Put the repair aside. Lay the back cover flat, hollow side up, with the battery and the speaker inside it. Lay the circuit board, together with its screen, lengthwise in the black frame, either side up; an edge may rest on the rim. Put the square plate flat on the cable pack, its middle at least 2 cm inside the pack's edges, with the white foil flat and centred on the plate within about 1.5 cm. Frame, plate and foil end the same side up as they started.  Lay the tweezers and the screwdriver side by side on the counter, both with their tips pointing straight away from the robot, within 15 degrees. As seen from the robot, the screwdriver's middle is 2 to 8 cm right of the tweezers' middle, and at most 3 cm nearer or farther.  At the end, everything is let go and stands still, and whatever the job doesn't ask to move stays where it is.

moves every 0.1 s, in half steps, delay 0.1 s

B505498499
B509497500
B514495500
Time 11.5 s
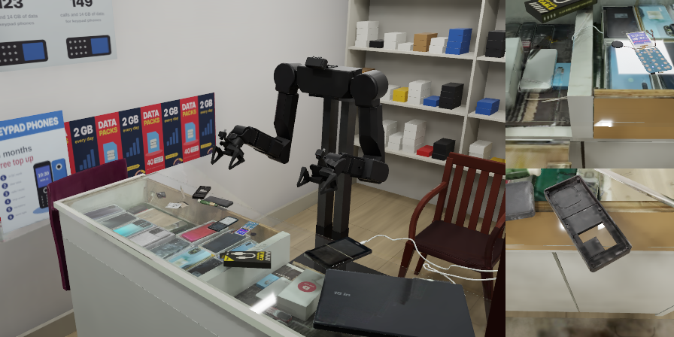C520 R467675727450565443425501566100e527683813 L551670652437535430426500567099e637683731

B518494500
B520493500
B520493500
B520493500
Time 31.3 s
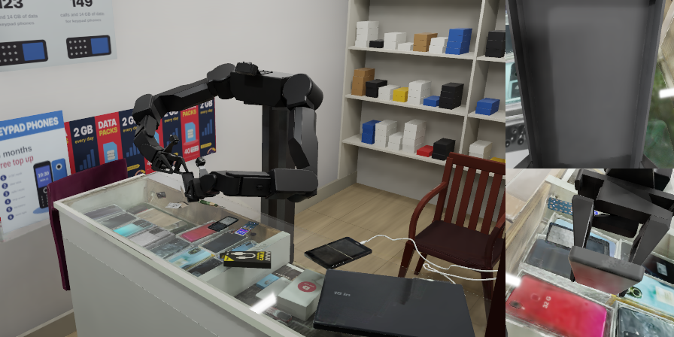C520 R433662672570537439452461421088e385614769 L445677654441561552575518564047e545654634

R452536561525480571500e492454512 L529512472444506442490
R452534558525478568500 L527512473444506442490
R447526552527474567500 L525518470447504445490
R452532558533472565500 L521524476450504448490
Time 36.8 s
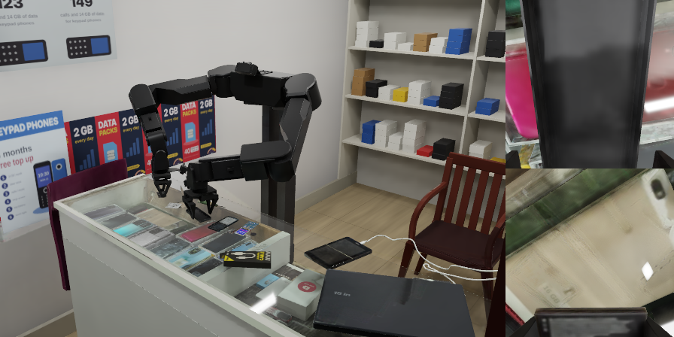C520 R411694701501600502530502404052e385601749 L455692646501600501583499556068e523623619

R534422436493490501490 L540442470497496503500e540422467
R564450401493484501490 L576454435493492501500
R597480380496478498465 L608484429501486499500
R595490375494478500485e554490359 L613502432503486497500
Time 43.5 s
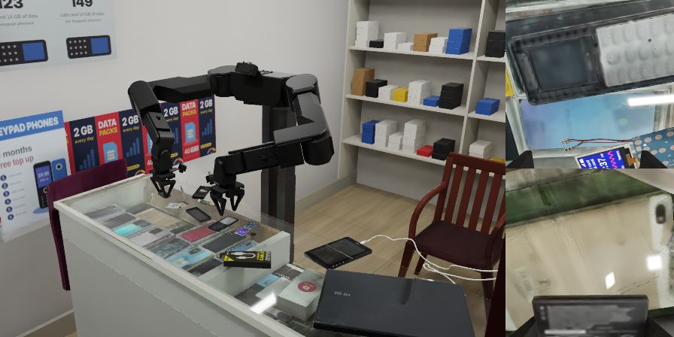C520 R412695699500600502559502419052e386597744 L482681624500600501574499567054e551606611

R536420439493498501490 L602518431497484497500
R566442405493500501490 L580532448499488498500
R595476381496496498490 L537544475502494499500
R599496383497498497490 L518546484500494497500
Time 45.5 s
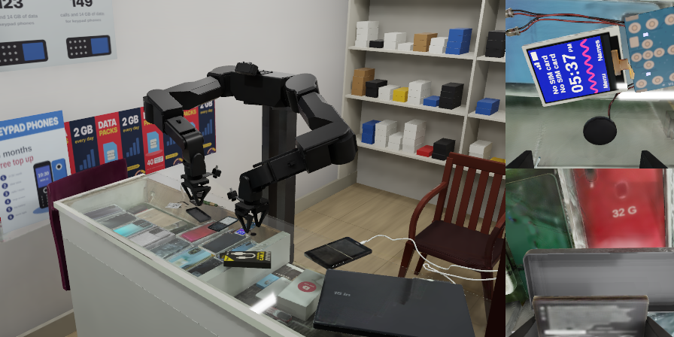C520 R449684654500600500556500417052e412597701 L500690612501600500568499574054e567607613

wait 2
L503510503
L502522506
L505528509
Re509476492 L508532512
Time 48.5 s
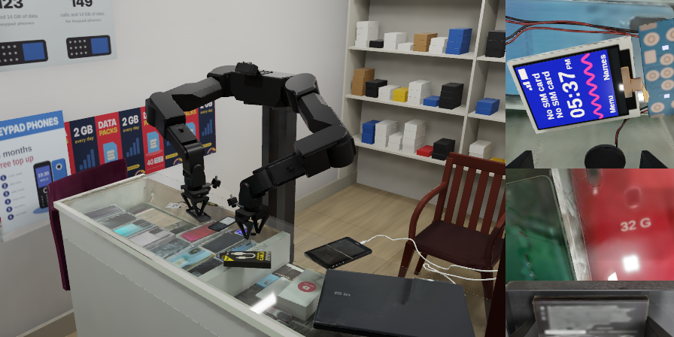C520 R449694654501600500556500417052e415600698 L500696612500600499568500574054e565610613

L505510509
L505510509
L505510509
L505510509
L505510509
R500500500500498500514 L505510509502502499460
R500500500500498500509 L505510509502502499460
R500500500500500500508 L507508508502500499460
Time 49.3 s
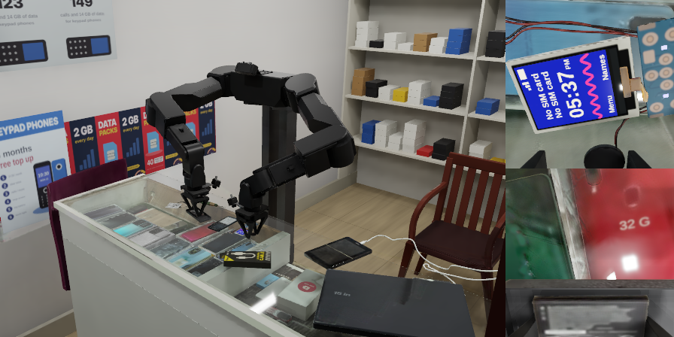C520 R449695654501600500557500418056e415600698 L500696612500600500568500573031e566610613

L507506508502500499480
L508506509502500499484
L508504509502500499484
L508504509502500499484
R500484500 L508492509
R500470500 L508478509
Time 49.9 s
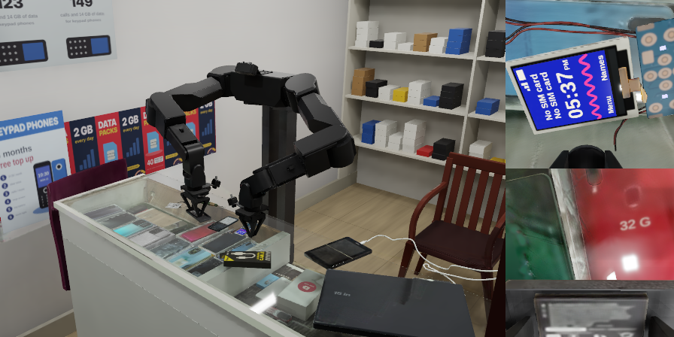C520 R449695654500600500557500418060e414599698 L500696612500600499568501574018e566609613

R497444508500510500500 L502448511
R491416514497520500500 L498422510
R473434539494550500500 L460422524497508503490
R453464568494578500500 L426444552497514503490
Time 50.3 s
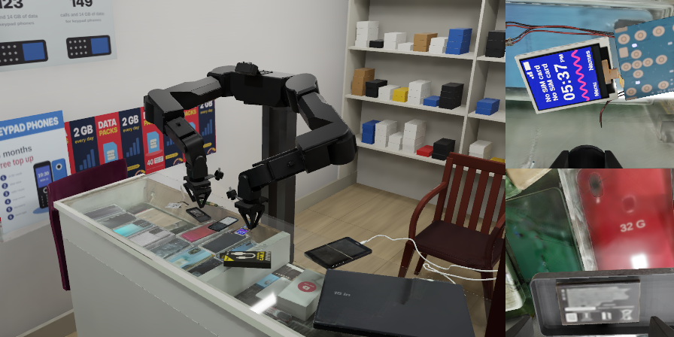C520 R451685657500600502546501411060e411596702 L500687613502600500567499574018e565607613

R439490588498584501500 L394476585503522503490
R450500604504582499500 L380490600504526505490
R459498602503578500500 L387498593501522502490
R468494603503578497500 L396498585502518499490
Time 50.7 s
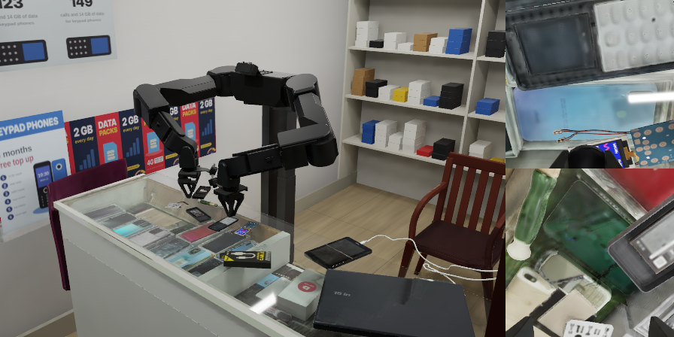C520 R441682671500600498484498401060e397596720 L480683626500600499574501567018e550608612

R472498607503580497500 L403498574502516499490
R480504611503580495500e453542629 L410500561500514500490
R487502610502580493500e463544628 L436500540499508498490
R485498601499580493500 L454500527499506498490e435474511
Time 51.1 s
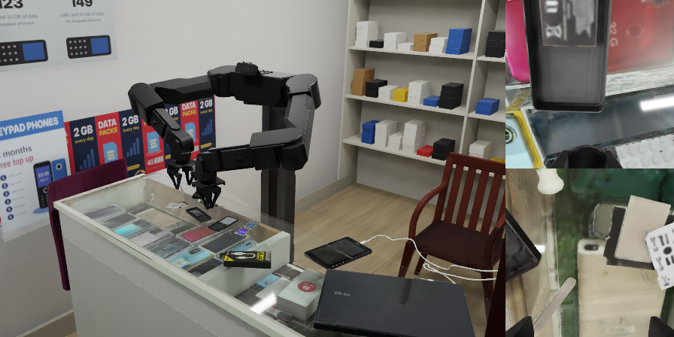C520 R433682689497600500429497430060e387599741 L461683642499600500581500558018e529611614

R486508587499568493500 L480498507e461464505
R489524576500558494500 L495494491
R500538548502532496500 L503498492
R507540520500508497500 L507502496
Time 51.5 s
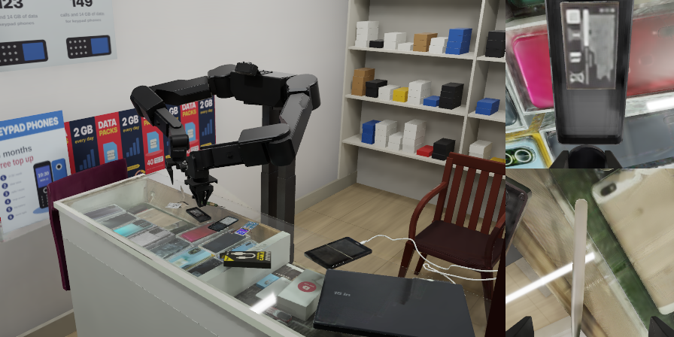C520 R429685704499600500405499470060e384605759 L455683645499600499583501556018e521608616

R501524504 L506500498e496482498
R498514504 L506500498e494482500
R500506503 L503496492
R500506503 L500496500
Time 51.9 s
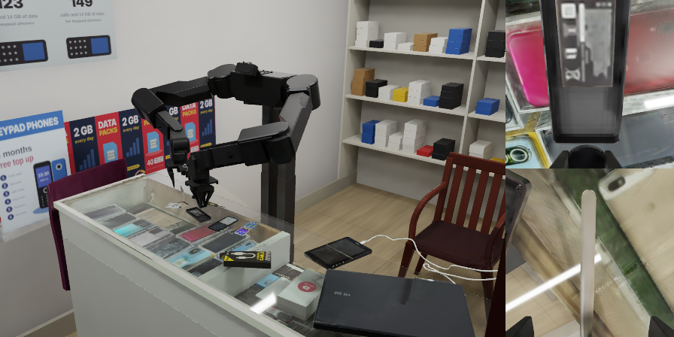C520 R429688705500600499404500472060e384608760 L456684644500600499583500556018e521607616

R500506503
R500506503
R500506503
R501504502
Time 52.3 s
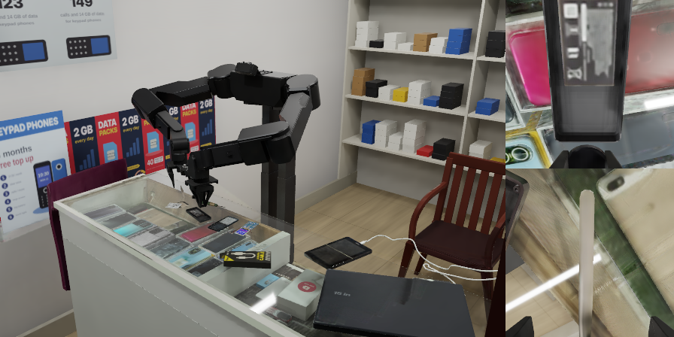C520 R429689705500600500404500472060e384608760 L456683644500600500582500557018e521606616

hold
hold
hold
hold
R500512500500500500479
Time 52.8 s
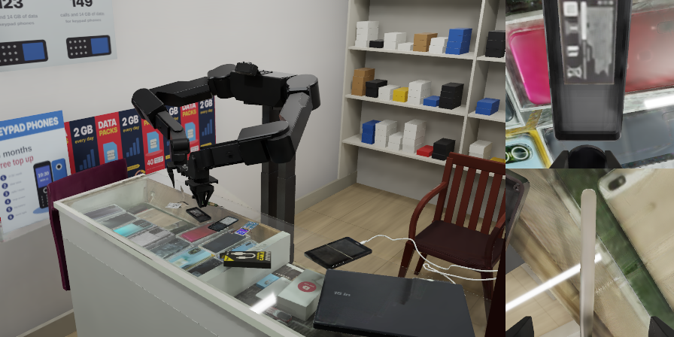C520 R429689705500600500404500472060e384609760 L456683644500600499582500557018e521606615

R500522500499502498479
R500526503502504499489 L502510499
R500524503 L502520499
R500518500 L504534499e493510504
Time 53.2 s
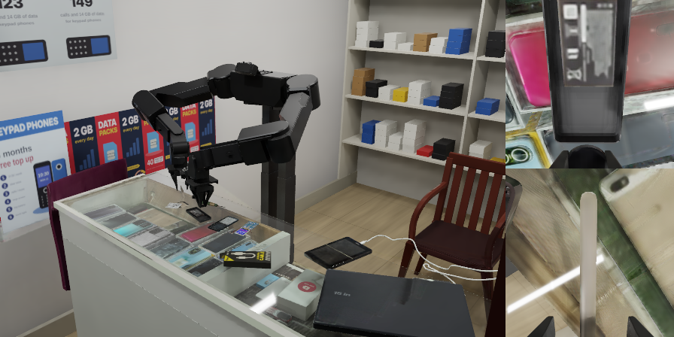C520 R429693706500600500404500473038e385611760 L456683645500600500583500556018e521606616

R500514500 L506544495e491516505
R498510501 L506542495
R499508498 L500536500
R500508500 L501536507
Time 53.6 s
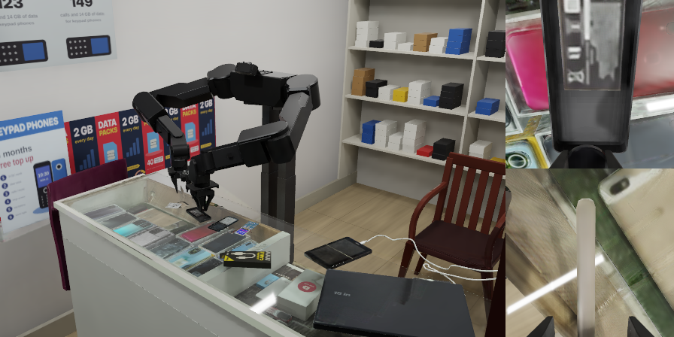C520 R429695705500600500404500474038e385612759 L456688643499600500582501557018e520607616

R500508500 L502532506
R501506502 L502524506
R501504502 L502518506
R501506502 L502518506
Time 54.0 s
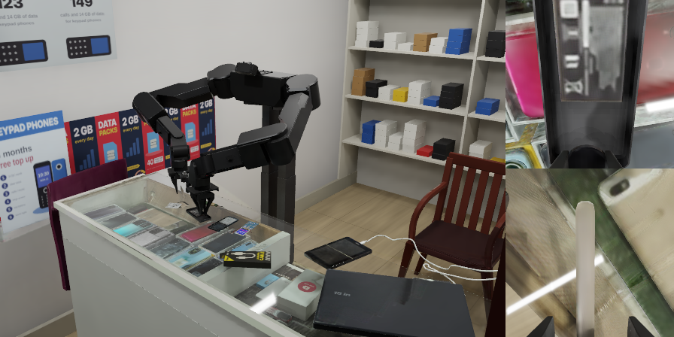C520 R429696705500600500404500474038e385612759 L456690643499600500582501557018e520608616

R501506502 L502518506
R501506502 L502516506
R501506502 L502518506
R501506502 L502512506
R501504502 L500506500
R501504502
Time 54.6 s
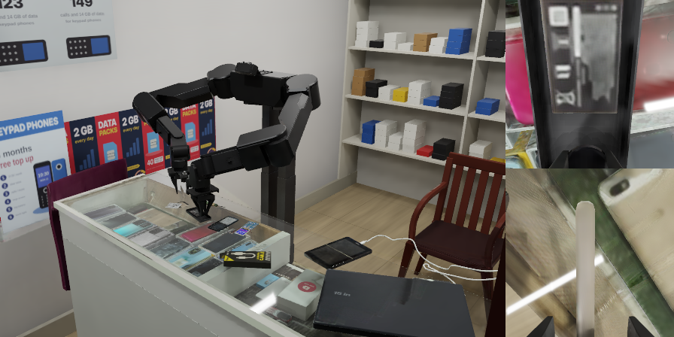C520 R429696705500600500404500474038e385612759 L456692644500600500582500557018e519610617

R501504502
R501506502
R501506502
R501506502500500500462
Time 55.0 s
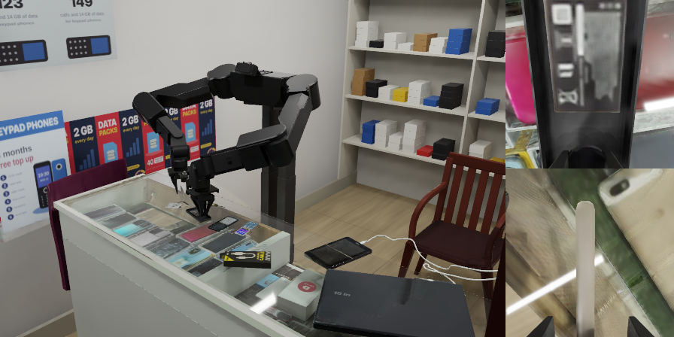C520 R429696705500600500404500474038e385612759 L456692644500600500582500557018e519610617

R501504502500500500462
R497506503503502500476
R493506504501502502493
R491504502501502502494
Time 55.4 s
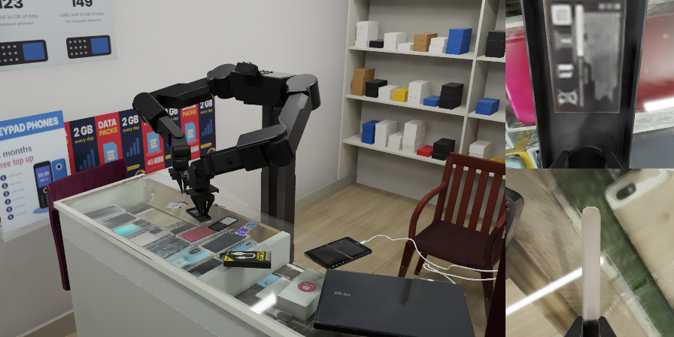C520 R430696705501600499404500472008e385613759 L456692644500600500582500557018e519610617

R491504502501502502493
R491490502
R491476502
R490458501500486500493
R490442495497470500494
R478444490496448501494
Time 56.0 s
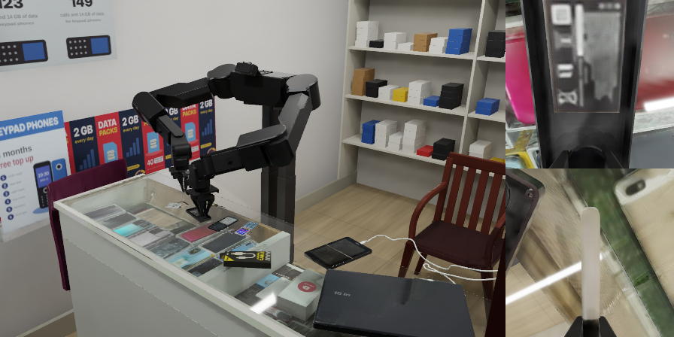C520 R431693706501600501407502464008e385610758 L456692644500600500582500557018e519610617

R475462493496428501494
R467480489497426505494
R463484485497428505494
R470486481497424505494e501470477
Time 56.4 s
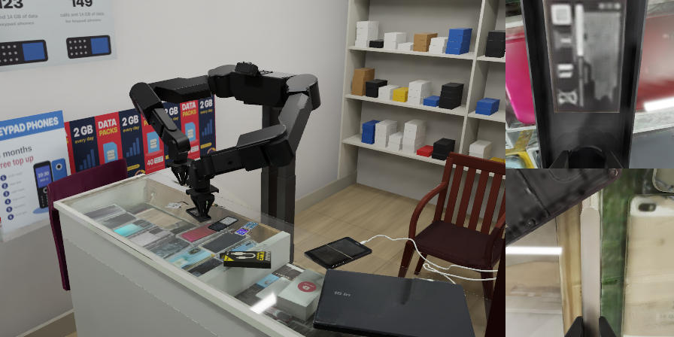C520 R429687706503600501439503421008e384601757 L456692644500600500582500557018e519610617

R476486479497422505494e503480473
R482486476496424501494
R478482469493424501494
R478480466493424501494
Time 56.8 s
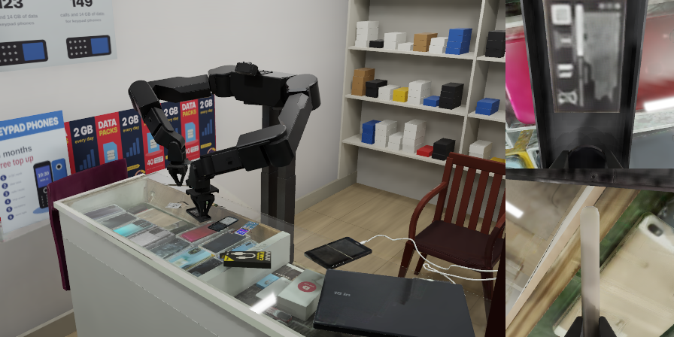C520 R426688706501600503496503400008e384598752 L456692644500600500582500557018e519610617

R483484472494424500494
R487488474494424500494
R501490480496424498494
R517500495499434496494
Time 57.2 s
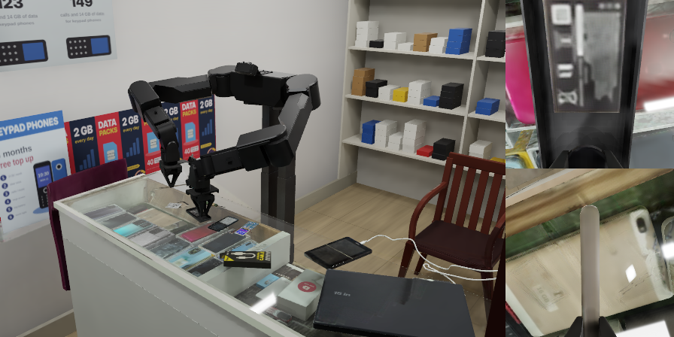C520 R420688701499600500550500413008e385597747 L456692644500600500582500557018e519610617

R512504505502446499494
R494512500500468503494
R497522503501488502494e502516496
R499522498e498532507 L500506500
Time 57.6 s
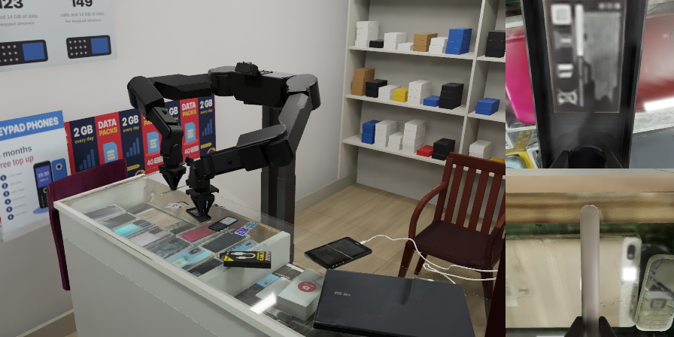C520 R421691700500600500575500434008e387593741 L456692644500600500582500557018e519610617

R504522502 L500512500
R499510498 L500514500
R493502492 L500514500
R496500495 L500508497
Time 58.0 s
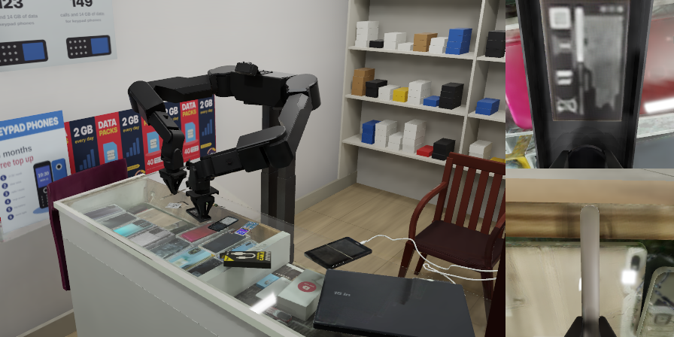C520 R422695701500600501575500434008e387597741 L456694644500600500582500557018e519611617

Re496512511 L502504499
R497498497e496510511
R502496499
hold
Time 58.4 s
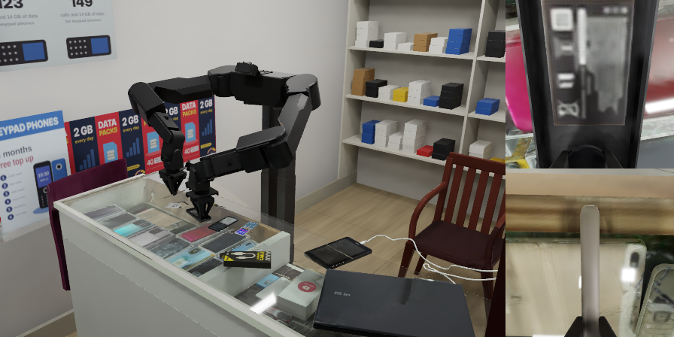C520 R422696700500600500576501435008e387599742 L456694644500600500582500557018e519611617

hold
hold
hold
hold
hold
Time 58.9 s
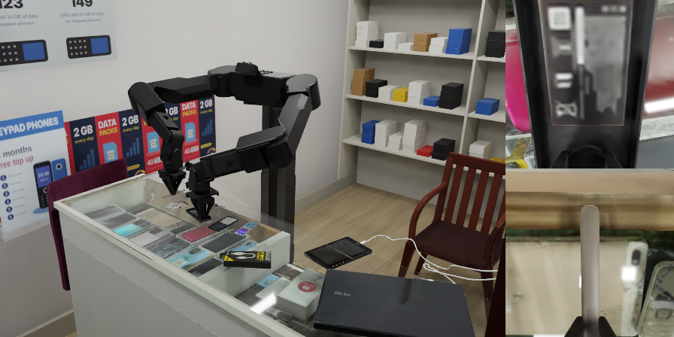C520 R421695700500600500575500434008e386598742 L456695644500600500582500557018e519611617

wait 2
R501488502500500500528 L500486500500500500514
R502474499500500500528 L500472500500500500509
R505448493500502500522 L506444498500506500507
R504426486498506501500 L512418492500514503500
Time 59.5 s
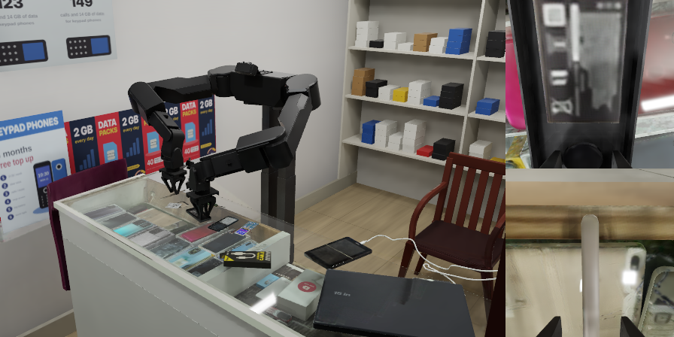C520 R422693702501600502574501433032e386599744 L457694644502600500583498556025e520610617

R530430458493536504500 L550424472500544506500
R558452441493564504500 L594450455500570503500
R591490428492572494500 L615474446498574501500
R590500421496580493500e527478404 L608478456501576504500e615520482
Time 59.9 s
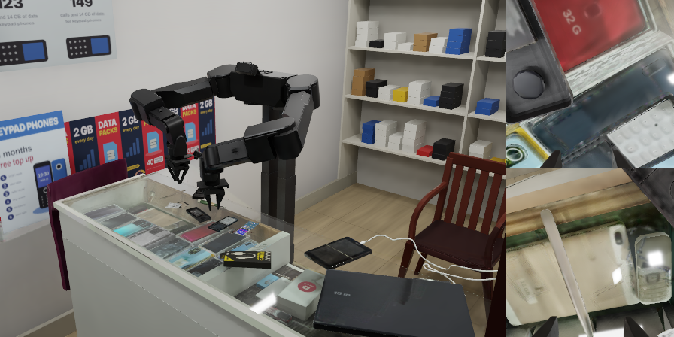C520 R431682698502600500551500414034e386605745 L469685639503600499598498520025e528603613

R553488418504588510500e528434393 L601476469507576505500
R538494432506574519500 L607488485510576502500
R571508451505572503500 L597504498511568504500e566402490
R581512456504568502500 L603504481496572498500e544376493
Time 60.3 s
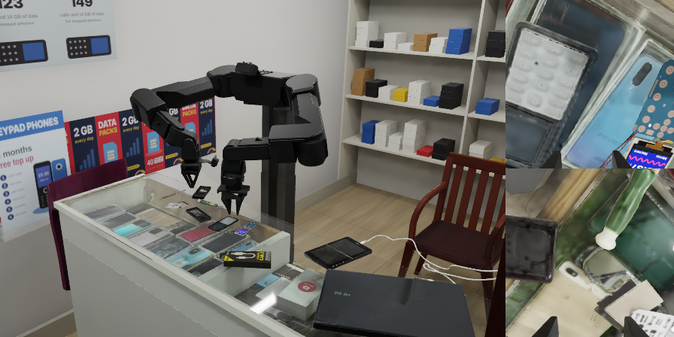C520 R444680682500600498488498401034e391603730 L486685630498600501595502469025e546605611

R582520466502554499500 L576518489498534494500
R577524467500542497500 L537542512503506495500
R549530481500522497500e530510452 L512528516
R527536492e522490462 L505510509
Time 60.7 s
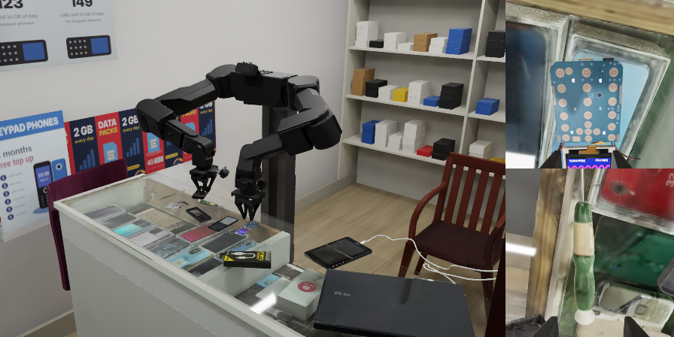C520 R457684675501600500449500414034e397611722 L497689627500600499586500448025e551593610

R494524500501496507500
R492506491500500506500
R496500490
R496500490
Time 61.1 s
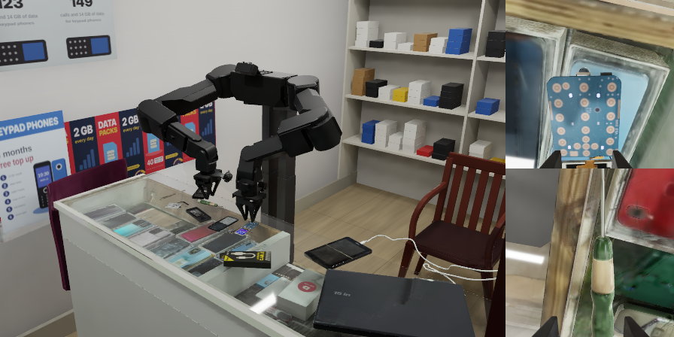C520 R460688676503600501449502414034e399611719 L498689628500600499586500448025e551594610

R496498490
R498498491
R501498492
R500500494
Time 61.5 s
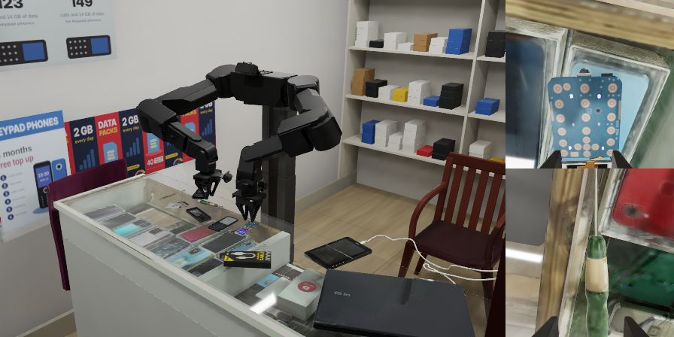C520 R459688675502600501449501414034e399611718 L498689628500600500586500449025e551594610

hold
hold
hold
hold
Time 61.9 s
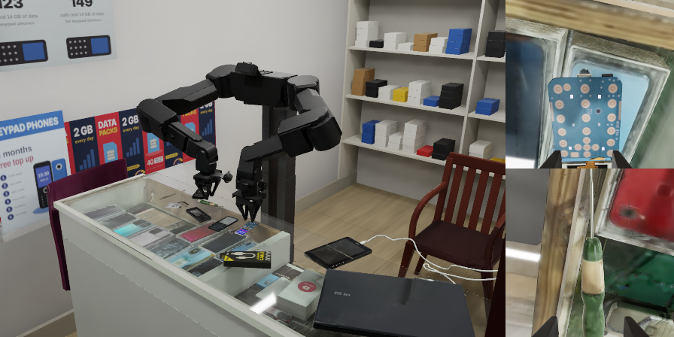C520 R459688675501600500449501414034e399610718 L498689628500600500586500449025e551594610

hold
R500500500500500500509 L500502500500500500540
R500500500500500500509 L500504500500500500540
R500512500498498501505 L500512500500500500535
R500524500498496501500e508492485 L499520498500498500516
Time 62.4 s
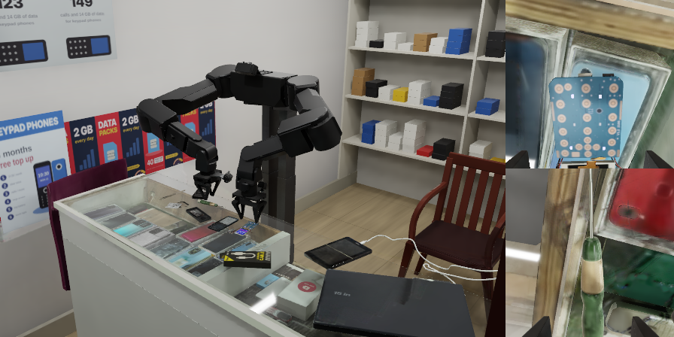C520 R459688675500600500450500414042e399610717 L497689628499600500586500448063e551595610

R503530503e511494482 L502528499502496499507
R497524503 L502532506
R499518498 L501524504
R500518503 L498518504
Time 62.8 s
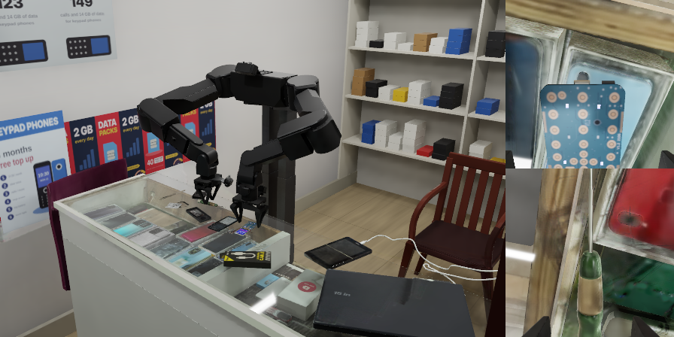C520 R459692674500600499451499413042e401610715 L498693628500600500587500450073e550597610

R504516505 L500514503
R505514506 L500514503
R507514508 L500514503
R508516509 L500514503
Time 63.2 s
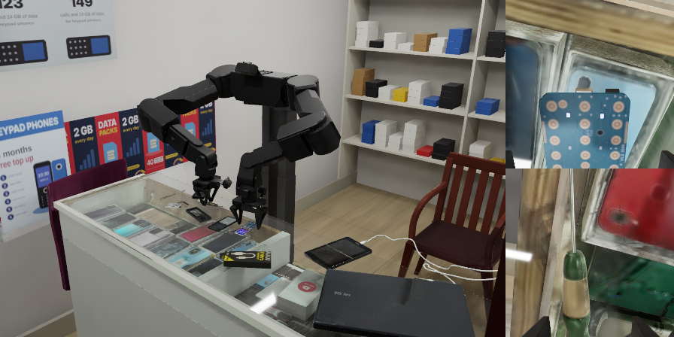C520 R458693673499600498451498413042e401610715 L497695628500600500587501450074e550598610

R508514509 L501512504
R509512511 L501508504
R509510508 L501506504
R509510508 L500506503
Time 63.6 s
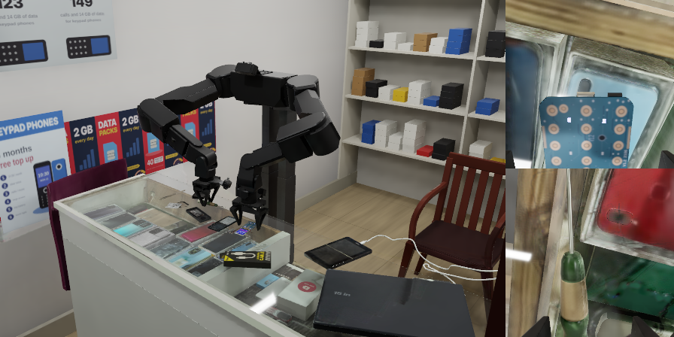C520 R457694673499600498451498413042e401610715 L497696628500600500587501451074e549599610

R509510508 L500506503
R507508508 L501506504
R504504505 L501506504
L501506504
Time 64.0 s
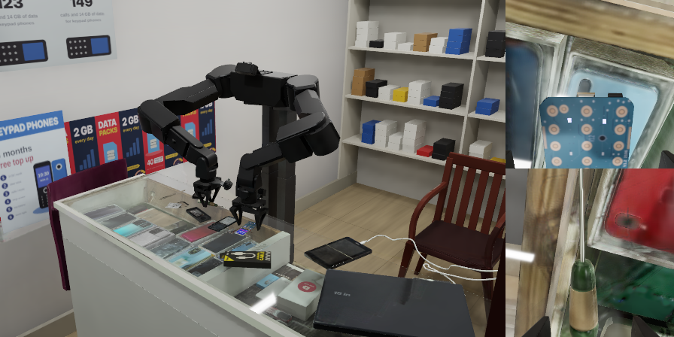C520 R458695674500600499451499413042e401611715 L497696628500600500587500451074e549599610

L501506504
R501502502500500500460 L501506504
R501500502500498500460 L501506504
R501500502500498500473 L503506503
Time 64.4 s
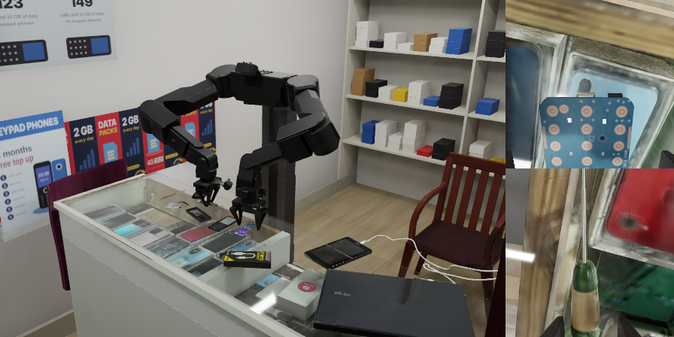C520 R459695674500600499451499413021e401611715 L497696628500600500587500450074e549599610

R500500500500500500487 L503506503
R500500500500500500487 L500506503
R500500500500500500487 L500506503
R500486500 L500506503
R500472500 L500506503
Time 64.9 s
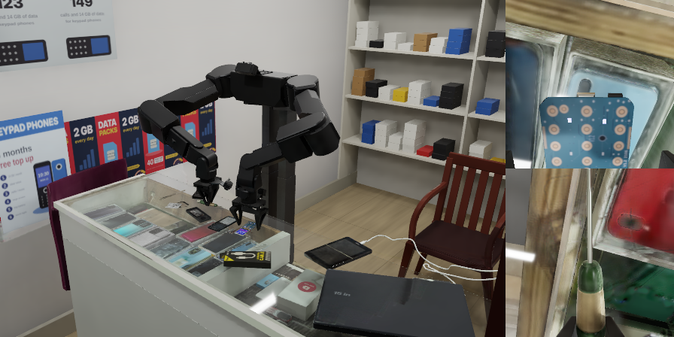C520 R458695674500600500451499413014e401611715 L497696628500600500587500450074e549599610

R493440504499508498490 L501506504
R483414507497516500490 L500506503
R448422522493548501490 L503506503
R419452547494578500490 L503506503
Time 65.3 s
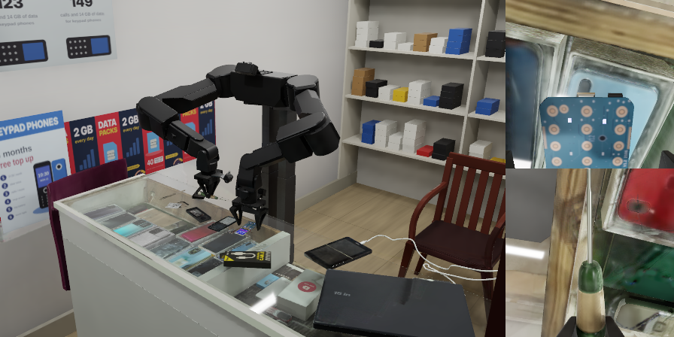C520 R458686676499600500442500419014e398608718 L497696628500600500587500450074e549599610

R413478574500586497490e441492612 L501506502
R424492577500584494490e455500606 L500506503
R430492572500580497490 L501506502
R428496576502582496490 L500506503
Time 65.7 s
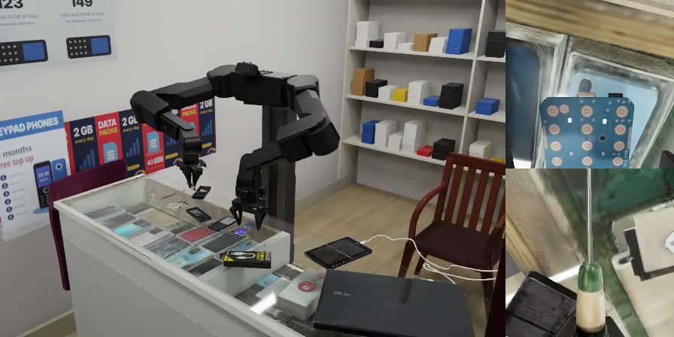C520 R440682687498600499405498468014e389606737 L497696628500600500587500451074e549599610

R426494573499584496490 L500506503
R423490567497584497490 L503506503
R425492566499584498490 L503506503
R426496565497584500490 L501506504
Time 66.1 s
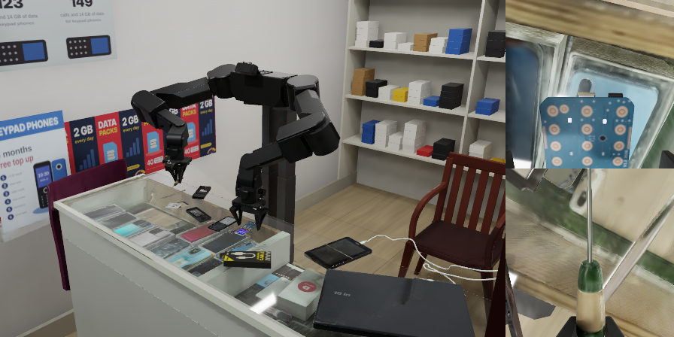C520 R425682701499600500404499529014e385610757 L497696628500600500587500451074e549599610

R444520549497562500490 L500506503
R458542537499544498490 L501506504
R477548520500524497490 L503506503
R482544510502512499490 L503506503
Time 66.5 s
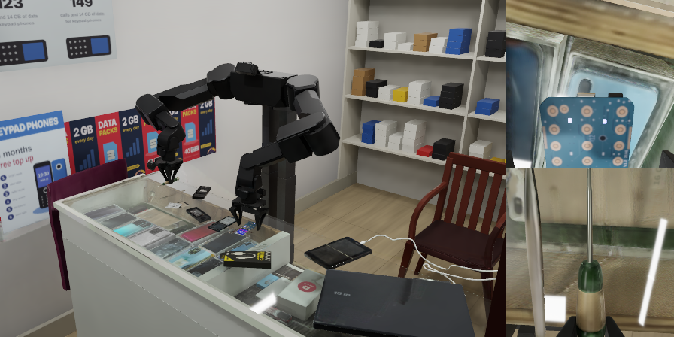C520 R416688710499600499422500562014e386617769 L497696628500600500587500450074e549599610

R483528505500506500490 L503506503
R486520502 L500506503
R490512501 L500506503
R490510501 L500506503
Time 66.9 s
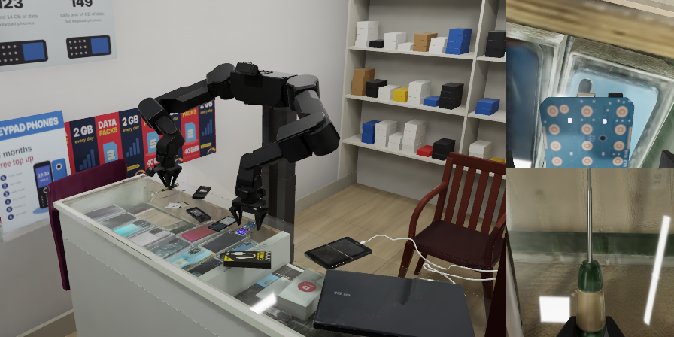C520 R415694710500600500423500564014e387621771 L497696628500600500587500450074e549599610

R490504501 L501506504
R492500499 L503506503
R492498499 L503506503
R492498499 L501506504
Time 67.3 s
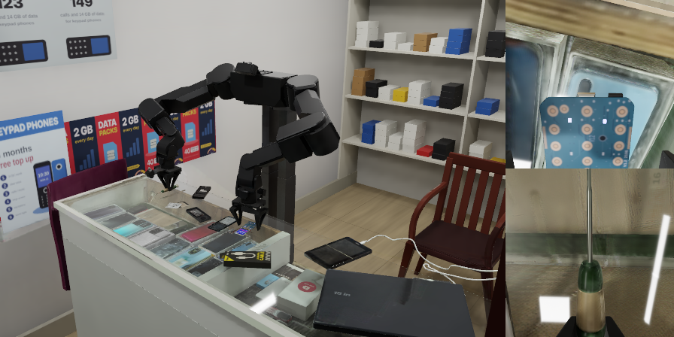C520 R415695711500600500424500565014e387621771 L497696628500600500587500450074e549599610

R492498499 L500506503
R492496499 L501506504
R493498498 L503506503
R497498500 L503506503
R497500500 L500506503
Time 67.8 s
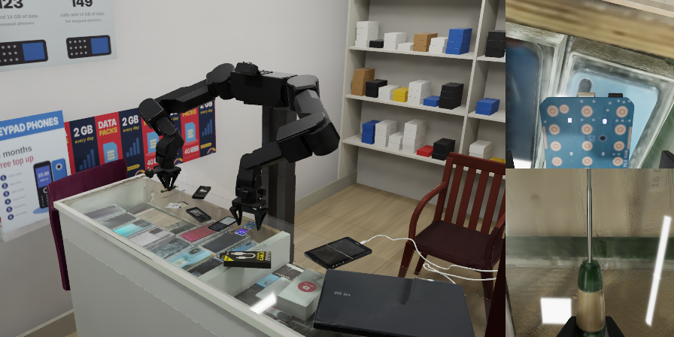C520 R414695710499600499424500565014e387621771 L497696628500600500587500450074e549599610

L500506503
L500506503
R498500501500500500523 L501506502500500500460
R498500501500500500523 L501506504500502500460
R498500501501502502519 L503506503500502500460
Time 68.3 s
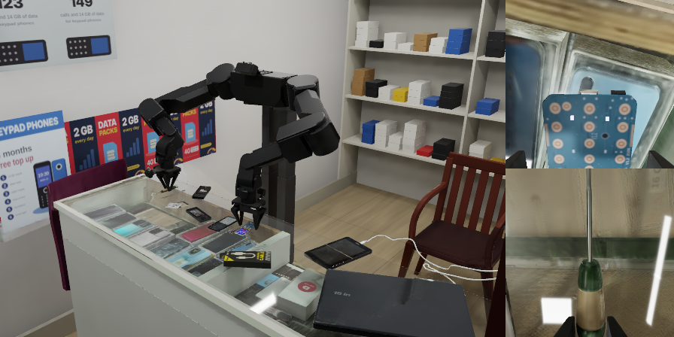C520 R414695710500600499424500565025e387621771 L497696628500600500587500451051e549599610

L501504504500502500460
L503502503500502500463
L501504504500502500463
L501504504500502500463
